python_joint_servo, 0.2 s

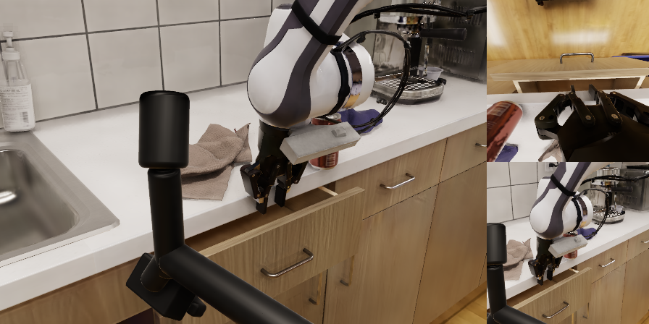R joints -6 24 2 -124 -1 157 -5, 600 -36 164, 14 0 -99, 1 100 0, 38. Camera 51 455 568, 72 -56 -40, -62 -79 0
arm.servo_j([-0.104, 0.428, 0.039, -2.172, -0.026, 2.745, -0.082])
arm.gripper.move(0.038)

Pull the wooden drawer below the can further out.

arm.servo_j([-0.097, 0.490, 0.033, -2.141, -0.030, 2.776, -0.072])
arm.gripper.move(0.039)
